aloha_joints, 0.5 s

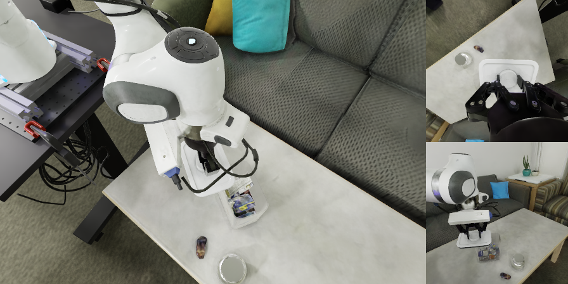R joints -21 40 17 -128 -37 165 -21, 510 20 257, 1 2 -100, -75 66 1, 51. Camera 665 -222 814, -25 46 -85, 88 48 0
[-0.365, 0.694, 0.295, -2.227, -0.653, 2.880, -0.375, 0.58]

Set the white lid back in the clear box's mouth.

[-0.339, 0.794, 0.360, -1.975, -0.580, 2.692, -0.427, 0.12]
